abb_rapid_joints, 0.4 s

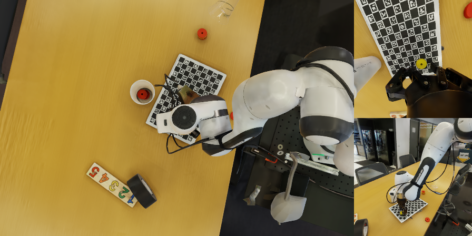R joints -8 27 20 -132 -23 156 -39, 498 136 32, 0 0 -100, -94 34 0, 56. Camera 488 219 1473, 3 -7 -100, -94 -35 0
MoveAbsJ [-7.5,26.6,19.8,-132.3,-23.3,156.5,-38.9], vmax, fine, tool0;
g_MoveTo 55.9;

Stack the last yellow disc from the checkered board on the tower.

MoveAbsJ [-7.5,26.5,19.8,-132.4,-23.3,156.5,-38.9], vmax, fine, tool0;
g_MoveTo 24.8;
